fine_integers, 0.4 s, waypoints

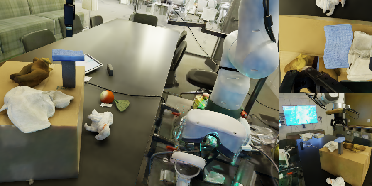R 600 71 486, 2 0 -100, -54 84 -1, 85. Camera 193 678 690, 16 -85 -51, -95 -28 16
60022,7147,48565,-8773,29942,-114,8480

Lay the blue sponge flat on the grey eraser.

57028,6809,51294,-8818,30161,24,8468
